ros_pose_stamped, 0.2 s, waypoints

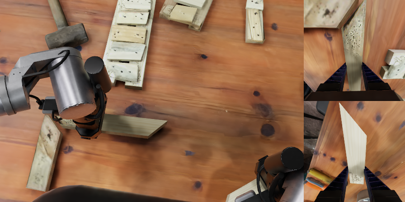R 238 -292 63, 0 0 -100, 82 58 0, 45. L 344 131 32, 0 0 -100, 100 0 0, 46. Camera 141 -32 863, 32 4 -95, 13 -99 0
right_pose: {position: {x: 0.2381, y: -0.2920, z: 0.0632}, orientation: {x: 0.461, y: 0.888, z: 0.000, w: 0.000}}
right_gripper: {position: 0.0452}
left_pose: {position: {x: 0.3437, y: 0.1313, z: 0.0321}, orientation: {x: 0.708, y: 0.706, z: 0.000, w: 0.001}}
left_gripper: {position: 0.0456}

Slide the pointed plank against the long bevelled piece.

right_pose: {position: {x: 0.2381, y: -0.2922, z: 0.0629}, orientation: {x: 0.461, y: 0.887, z: 0.000, w: 0.001}}
right_gripper: {position: 0.0000}
left_pose: {position: {x: 0.3436, y: 0.1312, z: 0.0294}, orientation: {x: 0.708, y: 0.706, z: -0.001, w: 0.000}}
left_gripper: {position: 0.0002}
